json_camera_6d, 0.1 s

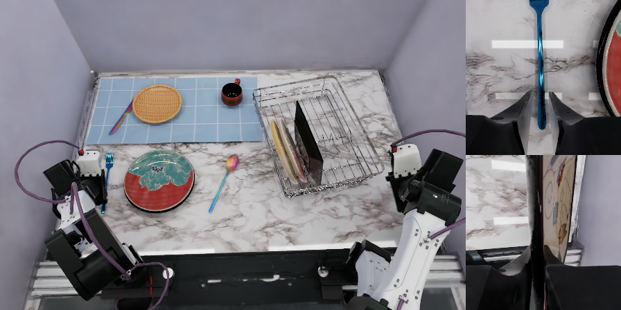R 440 111 830, 23 -6 97, 94 -25 -24, 10. L -405 112 989, -7 -18 98, 100 -3 7, 20. Camera 953, 1 -50 -86
{"right": {"position": [0.440, 0.111, 0.830], "rotation": [-0.261, -0.965, -0.002, 0.938, -0.253, -0.236], "gripper": 0.010}, "left": {"position": [-0.405, 0.112, 0.989], "rotation": [-0.021, -0.983, -0.184, 0.997, -0.034, 0.065], "gripper": 0.020}}

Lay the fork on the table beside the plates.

{"right": {"position": [0.457, 0.123, 0.834], "rotation": [-0.260, -0.962, 0.086, 0.914, -0.274, -0.298], "gripper": 0.000}, "left": {"position": [-0.395, 0.113, 0.975], "rotation": [-0.044, -0.985, -0.167, 0.999, -0.049, 0.023], "gripper": 0.020}}
